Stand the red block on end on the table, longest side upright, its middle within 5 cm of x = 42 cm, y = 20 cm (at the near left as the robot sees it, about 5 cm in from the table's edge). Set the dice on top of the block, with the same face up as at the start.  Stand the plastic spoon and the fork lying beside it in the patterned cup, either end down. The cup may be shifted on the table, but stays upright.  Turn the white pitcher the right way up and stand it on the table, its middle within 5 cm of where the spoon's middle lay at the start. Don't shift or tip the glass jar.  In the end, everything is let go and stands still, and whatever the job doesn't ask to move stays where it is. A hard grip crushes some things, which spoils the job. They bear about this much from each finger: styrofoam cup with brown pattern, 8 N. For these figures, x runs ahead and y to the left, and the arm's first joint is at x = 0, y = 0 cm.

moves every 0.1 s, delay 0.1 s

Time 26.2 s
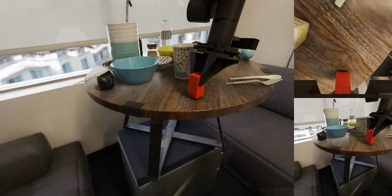C528 R526533334479597486551499414026

R500498501
R500497501
R500497501
R500498501
R500497501501500501539
R499497501501500501539
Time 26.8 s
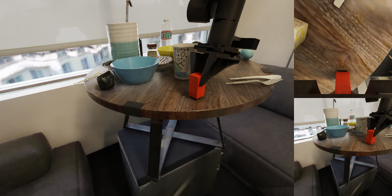C528 R526533334479597486551498414026

R498486503502500503536
R497475505504500504515
R498463505505500505500
R499456506505500505500
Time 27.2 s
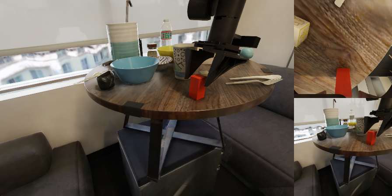C528 R526531334479597486551499414064

R502463507504499502500
R505475507502498498500
R510492506503494491500
R513504506503491486500
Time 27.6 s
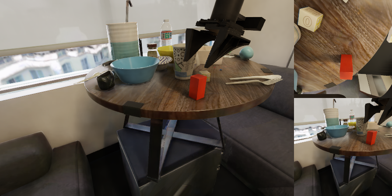C528 R525518335475596490552505415064

R515513510507488481500
R518524512509486477500
R522529510511484475494
R522527508513483474494
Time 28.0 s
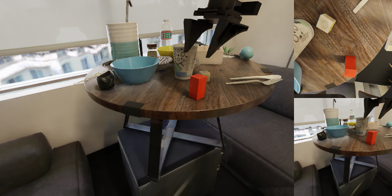C528 R526516338485599496560506420062

R521523509515482475500
R519521512516481477500
R520516513518481479495
R520511515519481480495
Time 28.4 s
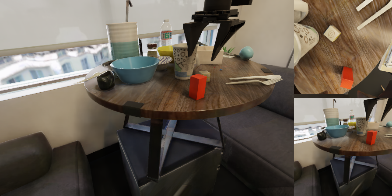C528 R530518339502600509573505432057

R519508516521482482500
R517505516522482483500
R515505517523482485495
R510500520525481489495
